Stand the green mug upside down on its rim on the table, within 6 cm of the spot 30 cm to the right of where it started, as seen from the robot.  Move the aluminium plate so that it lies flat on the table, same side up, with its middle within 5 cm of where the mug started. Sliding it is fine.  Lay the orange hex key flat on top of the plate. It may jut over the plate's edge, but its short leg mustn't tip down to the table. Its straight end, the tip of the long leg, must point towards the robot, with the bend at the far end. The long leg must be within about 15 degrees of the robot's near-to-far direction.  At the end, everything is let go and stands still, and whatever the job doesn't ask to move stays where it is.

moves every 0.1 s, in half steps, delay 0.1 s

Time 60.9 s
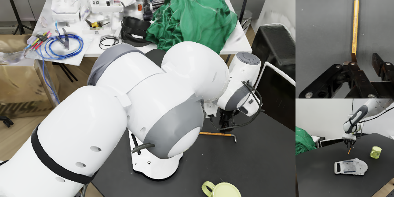C550 R570713392499600499507501600031e496586321

R496500498
hold
hold
hold
hold
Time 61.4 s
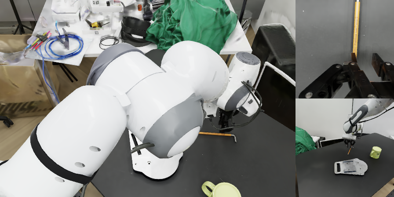C550 R570713392499600499507501600031e496585321

hold
R491500497
R479500494
R459502489
R443500487501502497500
R448506491
R460510493502504496500
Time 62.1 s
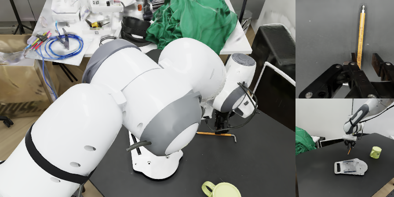C550 R564713390498600498506502600031e495583321

R479514497502504496500
R494520499504504495500
R504522502504504495500
R506526506504504495500
R508526509504504495500
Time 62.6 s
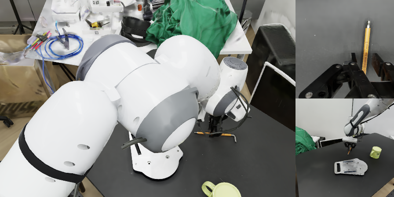C550 R559716388497600498507502600031e493580321

R508528512504502495500
R509528513504502495500
R510526515
R510522515504502495500
R513520516504502495500
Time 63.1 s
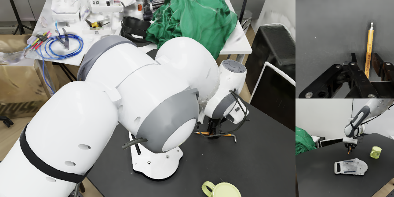C550 R559717387497600498507502600031e494581321

R513518516504502495500
R513516516502502496500
R513516516502502496469
R512514514502502496469
R511512512502502496470
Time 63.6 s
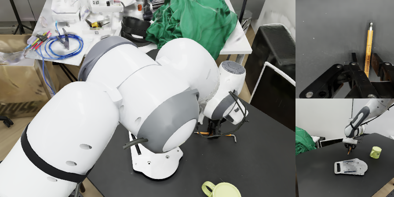C550 R559719388498600499508501600024e494581321

R510508508501500497481
R509502503499500498491
R507502500499500498493
R503502498499500498493
R499502496497498499493
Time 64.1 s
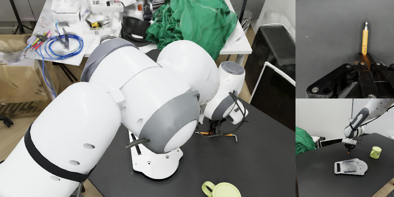C550 R561719390499600500509500600007e494583322

R498502497
R498502497
R498502497
R498502497
R498502497
R498502497
R498502497
R498502497
R498502497
R498502497
R498502497
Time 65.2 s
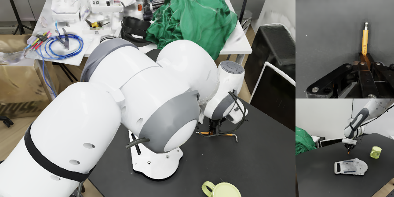C550 R561719390500600499508501600007e494583322

R498502497
R498490497
R498478497
R498450497
R496422498
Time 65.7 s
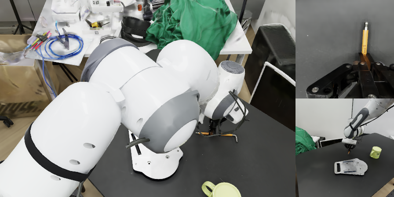C550 R561719389499600499508502600007e494582322

R473410484503490501493
R450404471503482501493
R409422446503466501493
R374440426504454502493
R355452412506446501493
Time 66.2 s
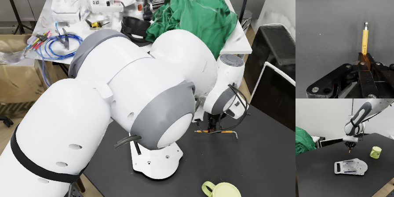C550 R556712386499600497500503600007e491575319

R346458406507444500493
R345458401506442498493
R344456399508442497493
R347454400508440497493
R349454399508440497493
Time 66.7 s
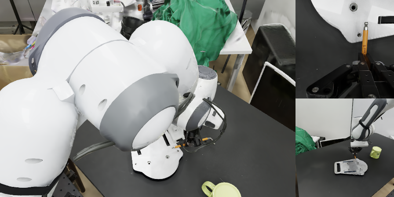C550 R532711371497600496467503594007e482561310

R351456399507440496493
R356458399508442494493
R374466408507448493493
R392474418507456493493
R431490440507470493493
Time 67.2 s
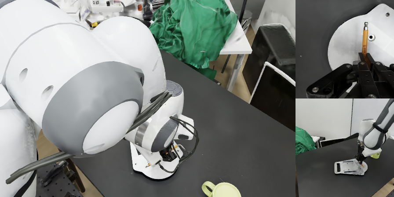C550 R506709357496600497438500578007e472551303

R463506462506480494493
R486512478506488494493
R498516489506494494493
R497516499507498496493
R496514505508500497493
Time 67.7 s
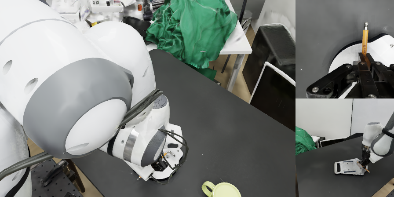C550 R500712349498600496429502571007e470550302

R496508508508500497493
R499502510508502497493
R502496511507502496493
R499496510507502496493
R499494510508500497493
